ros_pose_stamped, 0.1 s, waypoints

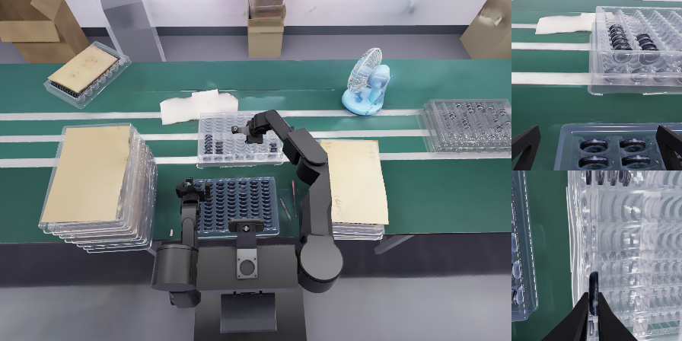R 608 -23 194, 13 27 -95, 99 2 14, 8. L 444 229 107, 92 -1 -38, 0 -100 2, 99. Camera -145 -7 1360, 46 -3 -89, -4 -100 1
right_pose: {position: {x: 0.6083, y: -0.0230, z: 0.1936}, orientation: {x: -0.686, y: -0.711, z: -0.146, w: 0.046}}
right_gripper: {position: 0.0079}
left_pose: {position: {x: 0.4438, y: 0.2287, z: 0.1067}, orientation: {x: 0.831, y: 0.004, z: 0.556, w: 0.009}}
left_gripper: {position: 0.0994}

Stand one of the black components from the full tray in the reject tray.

right_pose: {position: {x: 0.6084, y: -0.0274, z: 0.1864}, orientation: {x: -0.690, y: -0.709, z: -0.136, w: 0.046}}
right_gripper: {position: 0.0025}
left_pose: {position: {x: 0.4446, y: 0.2307, z: 0.1076}, orientation: {x: 0.831, y: 0.004, z: 0.556, w: 0.009}}
left_gripper: {position: 0.0992}
